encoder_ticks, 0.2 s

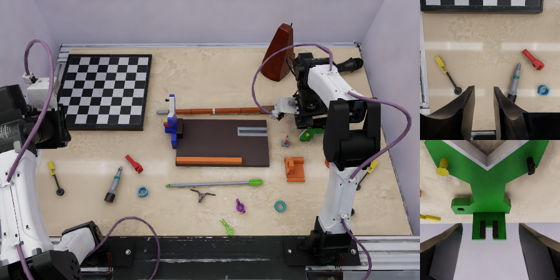R joints 4 119 92 -64 18 -85, 392 -362 67, 0 -31 -95, 100 -1 1, 67. L joints 20 61 69 -60 12 16, 243 363 231, 64 1 -76, 0 -100 -1, 21. Camera -165 -13 957, 48 1 -88, 0 -100 -1
2096,3398,3099,1315,2250,1079,67,2270,2738,2834,1368,2190,2227,21

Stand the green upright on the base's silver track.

2086,3407,3046,1381,2254,1070,68,2270,2738,2834,1368,2190,2227,21
